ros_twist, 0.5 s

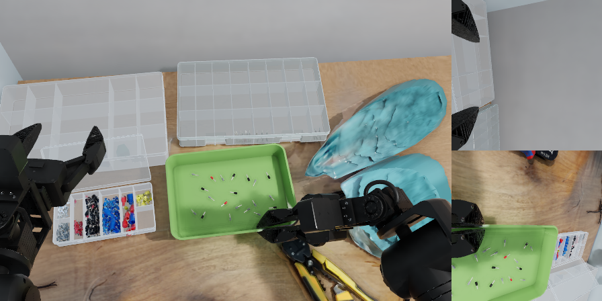R 438 -95 59, 19 68 -71, 95 5 30, 2. L 595 231 223, 95 -15 -28, -15 -99 2, 92. Camera 139 -1 874, 50 -4 -86, -8 -100 0

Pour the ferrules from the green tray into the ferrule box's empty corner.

right_twist: {linear: {x: 0.016, y: 0.000, z: 0.057}, angular: {x: -0.10, y: -0.23, z: 0.09}}
right_gripper: {position: 0.000}
left_twist: {linear: {x: -0.006, y: 0.016, z: 0.048}, angular: {x: -0.01, y: 0.00, z: 0.00}}
left_gripper: {position: 0.092}
